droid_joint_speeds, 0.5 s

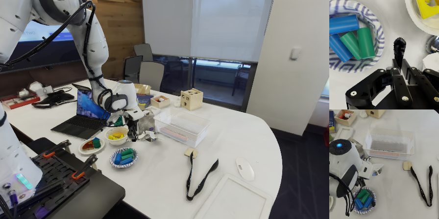R joints -4 40 -2 -132 9 174 46, 490 -66 78, 2 1 -100, 88 47 2, 14. Camera -49 -614 642, 76 47 -45, 52 -85 -2

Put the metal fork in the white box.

[0.00, 0.01, 0.00, 0.01, 0.01, 0.00, -0.01, 1.00]
